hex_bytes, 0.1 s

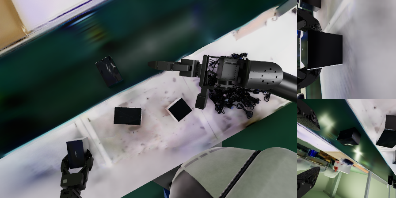R 12 691 153, -90 39 19, -43 -88 -20, 92. L -303 858 -200, -11 71 69, -99 -1 -15, 67. Camera 890, 0 100 4, 100 0 0

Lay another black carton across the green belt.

8008008008008008000007C57FF7C88057F57FA585
